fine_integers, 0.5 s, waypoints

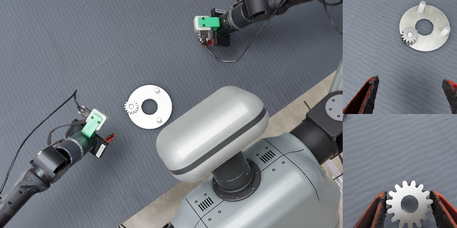R 390 -243 82, 30 46 -84, 84 -55 0, 42. L 339 168 151, 17 -54 -82, -96 -29 0, 69. Camera 108 102 1301, 13 -10 -99, -60 -80 0
38968,-24279,8240,-24385,-13175,-7296,4203,33926,16803,15060,21721,-16125,6770,6948

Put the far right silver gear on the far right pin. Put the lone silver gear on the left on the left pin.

36145,-7656,5912,-22635,-15300,-6633,0,33927,16800,15065,21719,-16124,6771,7030
